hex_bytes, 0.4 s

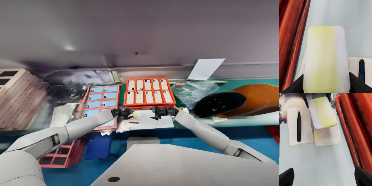R 115 765 213, -75 65 11, 13 -1 99, 76. L -69 824 222, 75 66 12, 14 1 -99, 54. Base. Head 0 60. Camera 929, 0 86 51, 100 0 0

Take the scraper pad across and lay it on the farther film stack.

72A7F163266D7AC98C2506848248B99307D76A285F800800800800800
